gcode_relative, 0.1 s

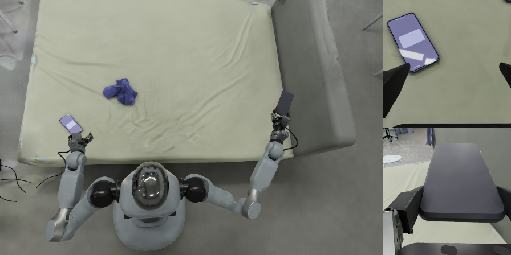R 450 -809 460, 89 -41 -20, -42 -91 0, 79. L 373 435 150, 69 12 -71, 22 -97 5, 98. Camera -7 1 1723, 26 -17 -95, -4 -98 17

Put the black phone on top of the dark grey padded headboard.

T1 G91 G1 X-14.1 Y-20.1 Z16.3 A0.3 B0.3 C-3.7 S56.2
T2 G91 G1 X5.1 Y6.0 Z-2.7 A0.0 B0.4 C1.5 S98.4
